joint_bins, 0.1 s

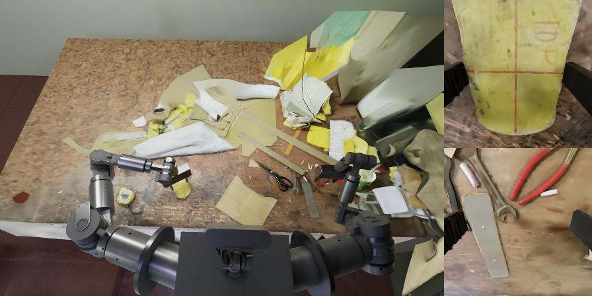R joints 121 -60 -70 -102 11 140 -7, 422 -532 93, 2 2 -100, 0 -100 -2, 96. L joints 12 50 17 -113 -72 79 -126, 397 301 34, 0 -1 -100, 51 -86 1, 87. Camera -116 38 1419, 48 1 -88, 3 -100 0

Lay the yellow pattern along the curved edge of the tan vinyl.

128 128 128 128 128 128 128 255 131 128 123 129 129 131 129 202
